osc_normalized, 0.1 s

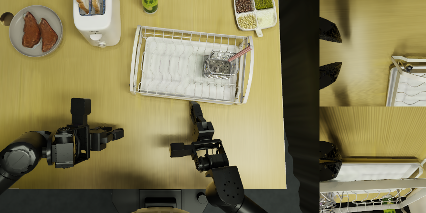R 377 -128 25, 80 16 -58, 60 -6 80, 0. L 277 160 76, 18 -33 -93, -10 -94 32, 41. Camera 301 -2 866, 8 0 -100, 0 -100 0

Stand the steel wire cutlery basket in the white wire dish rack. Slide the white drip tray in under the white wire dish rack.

[0.012, -0.003, 0.002, 0.000, 0.000, 0.000, 0.99, 0.000, 0.000, 0.000, 0.000, 0.000, 0.000, 0.10]
